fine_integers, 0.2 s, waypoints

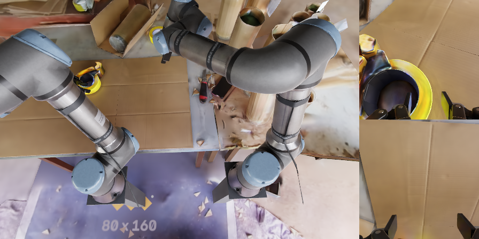R 565 46 196, -2 34 -94, -100 -7 0, 87. L 499 462 53, 27 -58 -77, -91 -42 0, 48. Camera -159 -20 928, 45 -1 -89, -4 -100 -1
56460,4646,19602,-21081,19669,3693,8719,49897,46169,5330,22329,-14227,8105,4785

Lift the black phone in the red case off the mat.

56477,4651,19624,-21071,19673,3678,8727,49324,47620,7336,22352,-14281,8128,5191
